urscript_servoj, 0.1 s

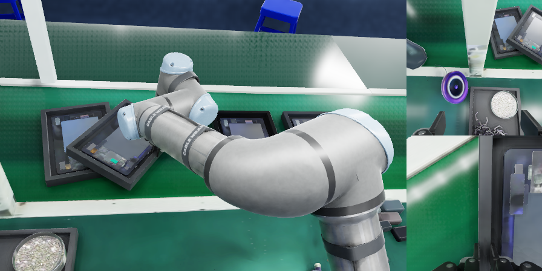R joints -65 -133 -74 -62 98 -122, 716 -49 50, -4 14 -99, 54 84 9, 15. L joints -44 -53 -110 -87 71 41, 368 343 430, 46 1 -89, 3 -100 0, 88. Camera 1 1 864, 68 -17 -71, -12 -98 12
servoj([-1.1301, -2.3250, -1.2865, -1.0776, 1.7072, -2.1350]) # right
rq_move(213) # right
servoj([-0.7680, -0.9208, -1.9213, -1.5122, 1.2405, 0.7124]) # left
rq_move(0) # left

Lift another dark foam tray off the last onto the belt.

servoj([-1.1783, -2.2966, -1.2154, -1.1812, 1.6630, -2.3633]) # right
rq_move(255) # right
